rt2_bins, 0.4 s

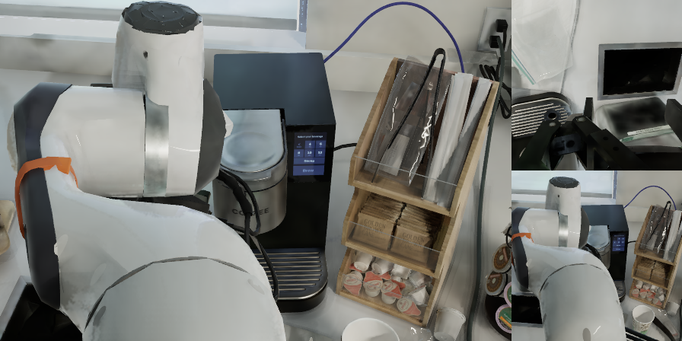R 488 174 355, 13 17 -98, 3 98 17, 68. Camera -102 -12 981, 76 6 -65, 8 -100 0

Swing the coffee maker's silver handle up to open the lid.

0 174 75 107 112 52 139 198
